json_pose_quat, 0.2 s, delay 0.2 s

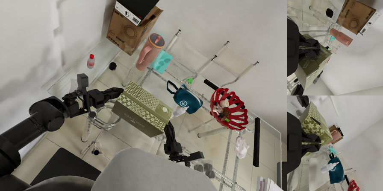R 496 -146 148, 84 53 -13, 40 -75 -52, 0. L 495 142 147, 86 -50 -11, -36 -74 57, 0. Camera 100 100 853, 53 -8 -84, 45 -82 36
{"right": {"position": [0.496, -0.146, 0.148], "rotation": [0.351, -0.751, -0.005, -0.560], "gripper": 0.000}, "left": {"position": [0.495, 0.142, 0.147], "rotation": [0.362, 0.743, 0.031, 0.562], "gripper": 0.000}}

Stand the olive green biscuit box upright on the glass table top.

{"right": {"position": [0.505, -0.117, 0.154], "rotation": [0.361, -0.767, 0.002, -0.531]}, "left": {"position": [0.505, 0.149, 0.155], "rotation": [0.365, 0.759, 0.038, 0.538]}}
